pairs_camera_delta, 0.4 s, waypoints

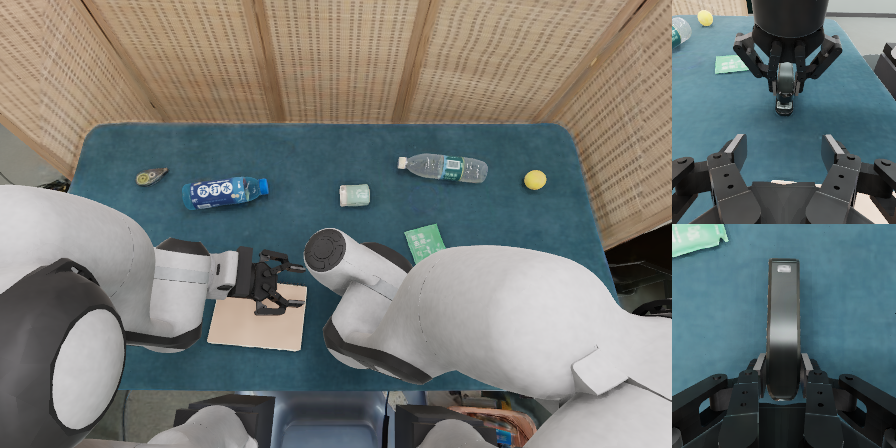R 69 152 833, 26 35 90, 1 93 -36, 27. L -83 137 799, 87 18 45, 1 92 -38, 64. Camera 879, 0 -37 -93

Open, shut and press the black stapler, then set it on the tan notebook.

R: position x=-3 y=+3 z=+19 rotation rx=-0.5 ry=+1.6 rz=-0.1 grip=-27 | L: position x=+1 y=+0 z=-1 rotation rx=+0.3 ry=+0.1 rz=+0.2 grip=+1
